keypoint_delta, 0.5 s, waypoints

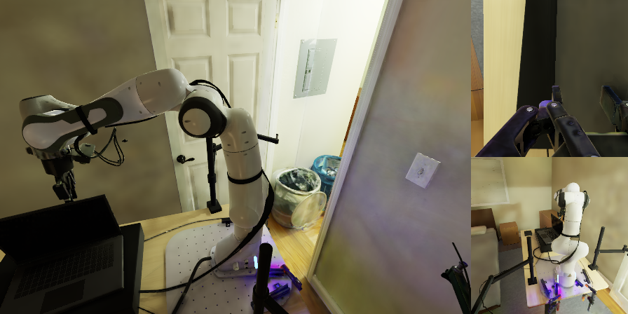R -565 532 572, 1 99 -15, 41 -14 -90, 42. Camera 759, 0 53 85, 100 0 0

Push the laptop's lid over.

R539511414493494541495512531
